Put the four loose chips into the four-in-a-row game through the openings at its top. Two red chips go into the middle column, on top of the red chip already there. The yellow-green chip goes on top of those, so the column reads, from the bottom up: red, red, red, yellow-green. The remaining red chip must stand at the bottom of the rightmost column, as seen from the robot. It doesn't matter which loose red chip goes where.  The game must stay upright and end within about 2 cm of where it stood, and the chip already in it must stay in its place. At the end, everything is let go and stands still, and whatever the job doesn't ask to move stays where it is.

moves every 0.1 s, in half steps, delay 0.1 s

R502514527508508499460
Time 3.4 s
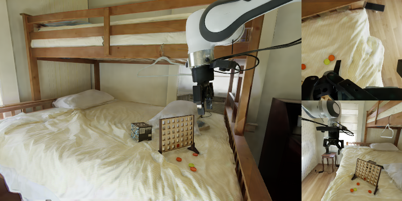C511 R550542386516598492440504420088e633452321

R503528554516518498460
R504540573523524498463
R508550584525528499473
R510556588527530498483
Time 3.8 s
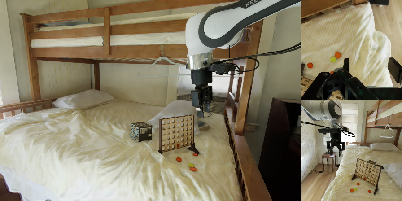C511 R550545392516599498434509425060e631452322

R512556588527530498492
R513556585528530500500
R515558584528530500500
R516560584529530502500
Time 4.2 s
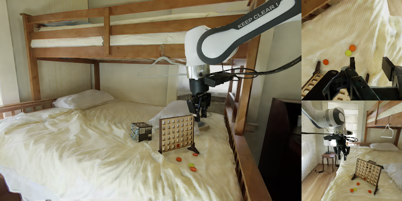C511 R552553405517598508424518437048e628452326

R518562581529530502500
R518564581527528503500
R519564578527528503500
R514546559520522503500
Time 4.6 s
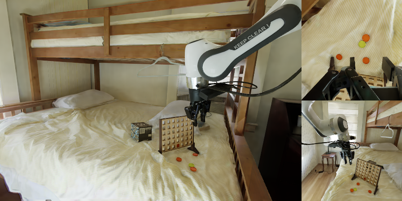C511 R554562416518597518416525452048e625453331

R514548559518522504500
R515550563521522505500
R519560572524526506500
R515552556519520506500
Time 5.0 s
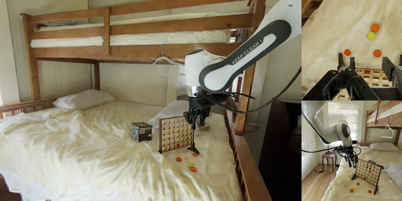C511 R557570425520595525411528465048e622454336

R515556556517522506500
R516558560517522506500
R519564568520526507500
R515552556517520506500
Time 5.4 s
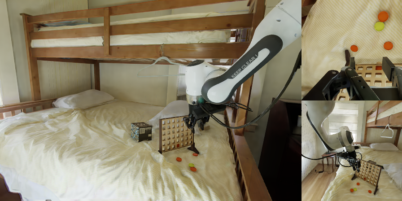C511 R560578433521593531407528477048e618456342

R513558557517522506500
R512560562518522508500
R512564570521526509500
R508554561516520509500
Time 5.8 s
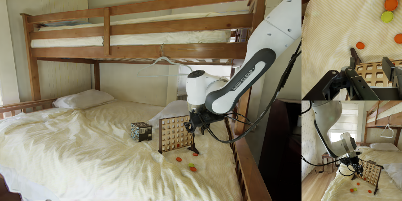C511 R563587440522591536404527490048e615458348

R509558563514520510500
R508562566514522510500
R510570573517524511500
R506558562514520508500
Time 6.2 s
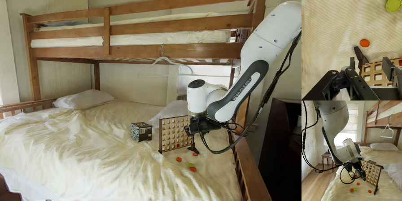C511 R566596447523589540403523503048e612462356

R505564560514520508500
R504568561514522510500
R504572562517524511500
R501564553514518510500
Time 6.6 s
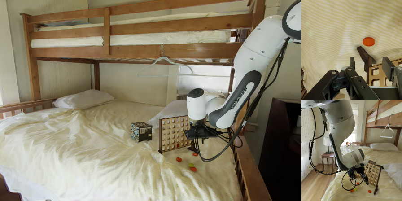C511 R569605454524587542403519516048e608467363

R498560546512516508500
R493554539511514507500
R492546535511514507500
R493540533510512505500
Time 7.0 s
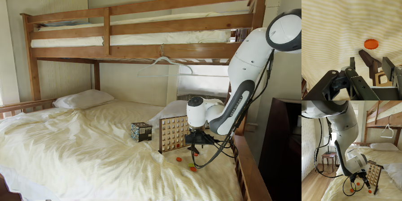C511 R571614459525586544405515526048e604473369

R492534529508508505500
R493528526508506504500
R492522524506504504500
R493520522506504504500
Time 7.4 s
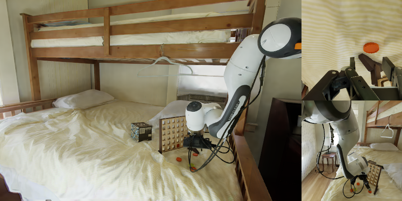C511 R571619461526586545406512531048e601477372

R493518522506504504500
R493520522506504504500
R492516518505502502500
R491510516
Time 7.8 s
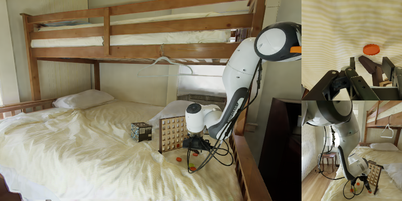C511 R572622462526586545407511535048e600479374

R490506514
R492502514
R492500512
R493500511
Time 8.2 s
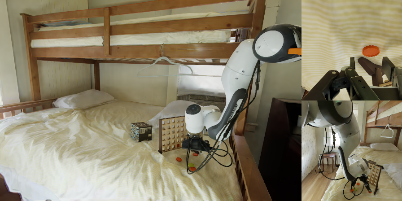C511 R571622463526585545407510535048e599480374

R493502509
R496502506
R497502503
hold
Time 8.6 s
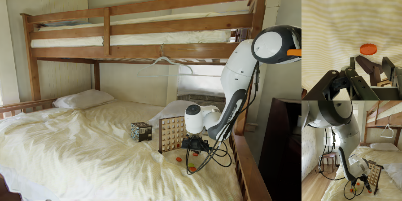C511 R571623464526585546407510534048e599480374

hold
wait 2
R503510501501500502500
R501518504
R504524505501500504500
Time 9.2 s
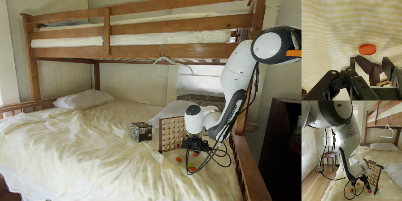C511 R570623464525585547406509534048e598481374

R502526506
R500524506
R498522507
R498520505503500501500
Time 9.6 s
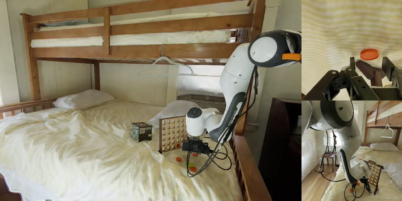C511 R571627465524585547406508534048e597483376

R498518505
R498512505
R497508503
R497502503
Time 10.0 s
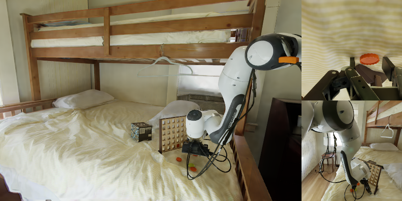C511 R571629465524585548406507534048e596485377

hold
hold
hold
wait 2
R500502500501500502460
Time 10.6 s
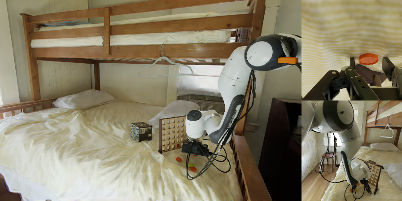C511 R571629465524585548406507534048e596485377

R500504500501500502460
R502504499500500500460
R502504499500502500466
R501504497500502500470
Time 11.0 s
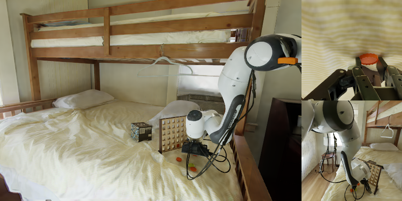C511 R571629466523585548406506534030e596485377

R502504499500500500470
R500484494503514507470
R496466489506528517490
R494446485507538525490
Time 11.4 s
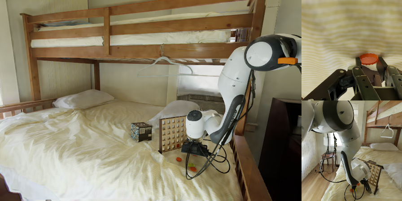C511 R571629466523584548407504537030e596485377

R493430481509544531490
R495420474508546533490
R499416468506546534490
R499418464505546537490
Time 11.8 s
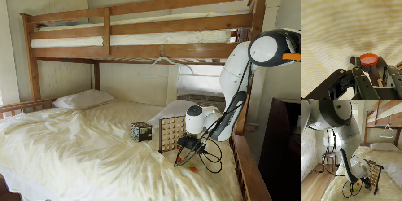C511 R568622467520584549417488555030e597481374

R499418464503546537490
R499420464503546537490
R499422464501546538490
R497422465501546538490
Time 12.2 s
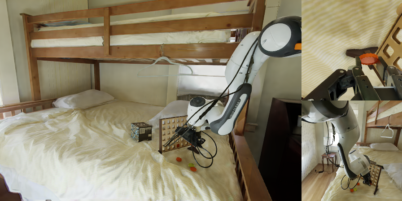C511 R566612466515586549434472570030e601475369

R496424465502546540490
R494424468500544540490
R495424470500544540490
R495424470498544541490
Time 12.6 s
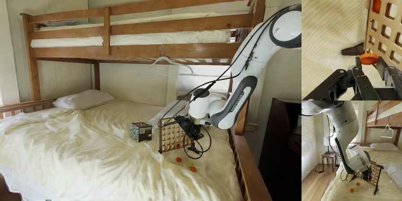C511 R563602465509587549458459581030e605470365

R494424472498544541490
R492426473497544542490
R493428475497542542490e532462448
R491428476497542542490e527466447
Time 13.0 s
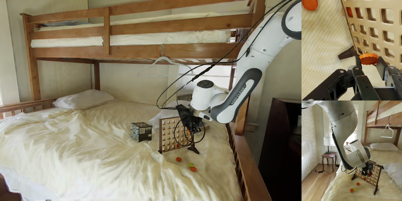C511 R560590465501587549488451587030e609465360

R489430476497542542490
R486432475495542543490
R485432476493542543490
R486434480493542543490
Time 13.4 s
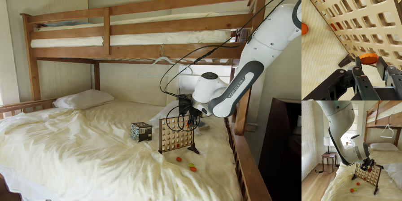C511 R557582466494587550512451586030e611462355

R484434480493542543490
R480436480490542542490
R476438481488542543490
R473440485488542543490
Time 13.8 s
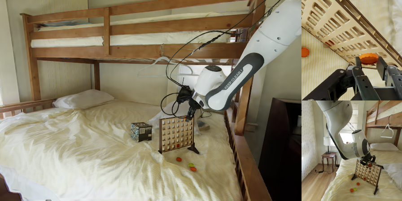C511 R553572467486585550538458582030e613460352

R474444488488544543490
R471448496486544544490
R463452499486544544490
R460466507488542541490
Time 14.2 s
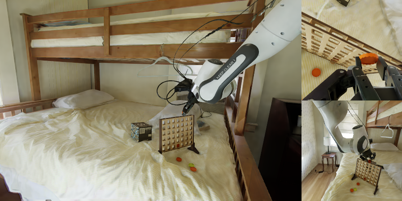C511 R549564468480584551562471573030e612459348

R462480512487538535490
R463494516488532530490
R475504514490522519490
R483512513491520516490
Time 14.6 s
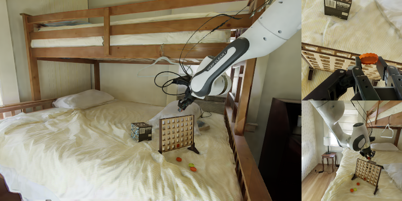C511 R543560470474582551578487562030e608460347

R486516508492518514490
R484518504491518516490e464514501
R482518504491518516490e463514499
R481518505493514515490
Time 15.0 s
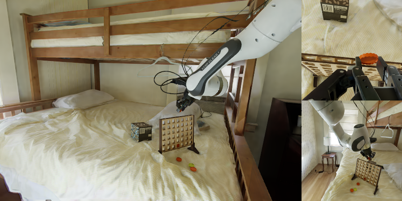C511 R542562471473582551583493556030e605461347

R483518506494512513490
R489512506496508508490
R493508503498504505490e478508498
R496504500e485506495
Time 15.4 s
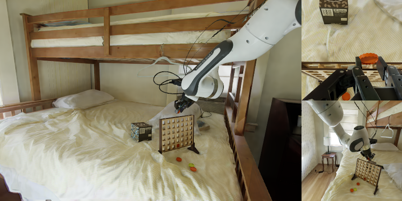C511 R540564472473582551587498550030e601463347

R495502498
R497502497
R499502496
R500502496
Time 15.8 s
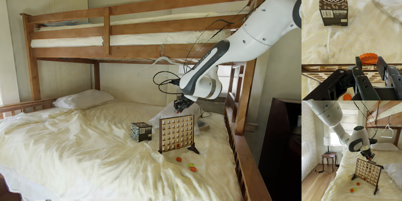C511 R540564473472581551587499549030e599464347

R500502496
R499502496
R499502496
R499502496
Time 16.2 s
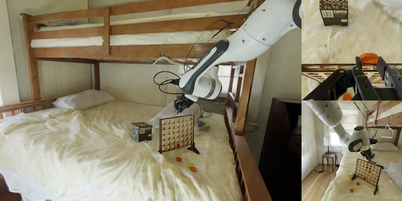C511 R540564473472581551587499550030e599464347

hold
hold
hold
hold
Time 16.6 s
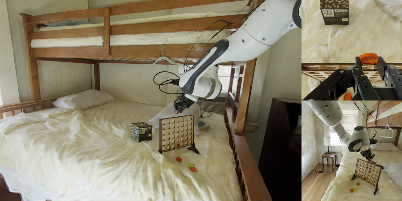C511 R540564472471582550587500550030e599464347

hold
R499510498
R499518496
R498524494
R500528496
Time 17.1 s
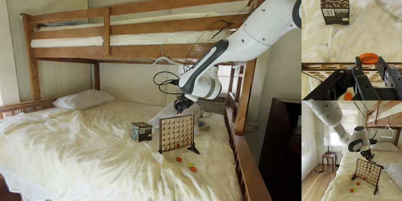C511 R539565472471582550587500550030e599464347

R504524499e478510500
R507520502e478510498
R506516504
R502512506
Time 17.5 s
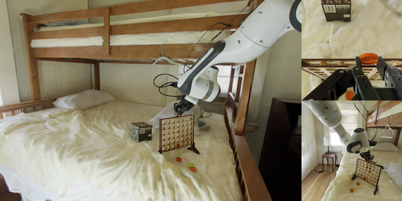C511 R539568471470582549587501550030e597465347

R502512506
R503512507
R502512506
R500510506
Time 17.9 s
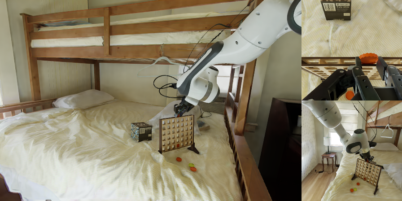C511 R539570470471582549586501550030e596465347

R502510506e485508499
R502510506
R502510506
R501510504
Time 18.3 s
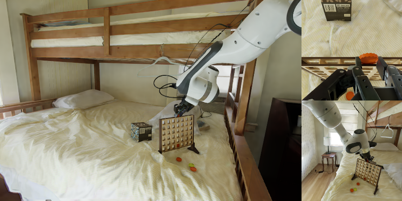C511 R539570471470582549586502550030e595465347

R501510504
R503510503
R504510500
R504510500
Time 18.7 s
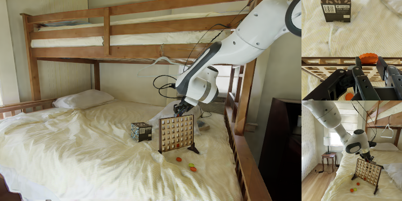C511 R539570471470581550586500550030e595466347

R506510498
R506510498
R506510498
R506510498
R508510499
R509510501
R509510501
R509510501
R509510501
R509510501
R509510501
R509510501
R510510498
R510510498
R510510498
R510510498
R510510498
R510510498
R510510498
R508496504
R505480509
R505480509
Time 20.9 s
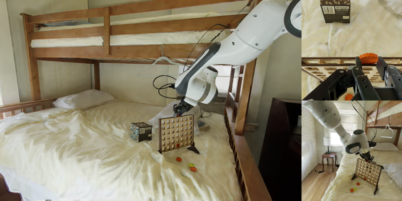C511 R539570472471581551587500550030e594466347

R503482507
R498482505
R495482504
R495482504
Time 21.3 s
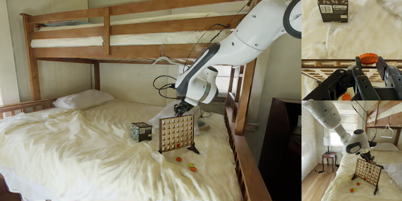C511 R540570472472581551587498550030e593467346

R495482504
R497482503
R496486501
R499490496
